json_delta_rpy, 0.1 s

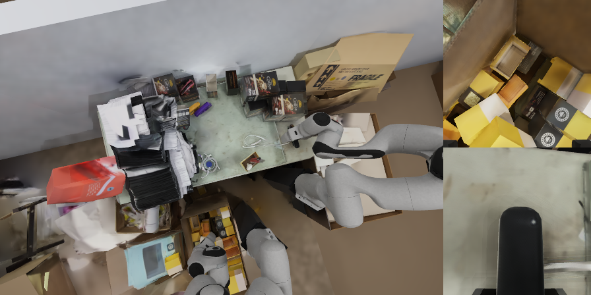R 239 -365 41, -7 15 -99, 51 85 10, 27. L 213 449 -22, -1 0 -100, 5 -100 0, 74. Camera 448 41 1137, 6 -7 -100, -74 -68 1

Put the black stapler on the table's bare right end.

{"right": {"position": {"x": -3.9, "y": -5.5, "z": 0.0}, "rotation": {"roll": -0.1, "pitch": 0.0, "yaw": 0.0}, "grip": 0.27}, "left": {"grip": 0.94}}
